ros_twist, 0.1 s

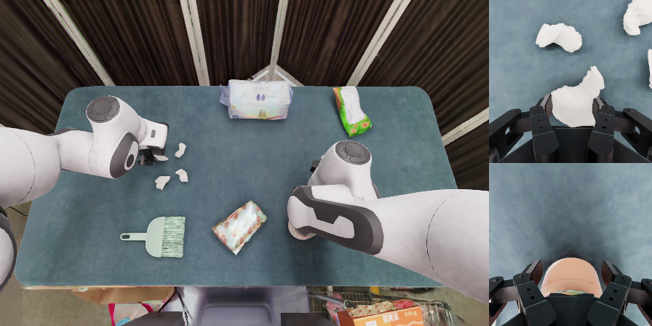R 390 -227 38, -16 5 -99, -36 -93 1, 71. L 588 266 31, 16 -2 -99, -98 9 -16, 48. Camera 221 -28 833, 38 0 -93, 1 -100 1

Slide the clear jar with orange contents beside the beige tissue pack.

right_twist: {linear: {x: 0.020, y: -0.003, z: 0.142}, angular: {x: 0.03, y: 0.00, z: 0.01}}
right_gripper: {position: 0.085}
left_twist: {linear: {x: 0.000, y: 0.000, z: 0.013}, angular: {x: 0.00, y: 0.00, z: 0.00}}
left_gripper: {position: 0.085}
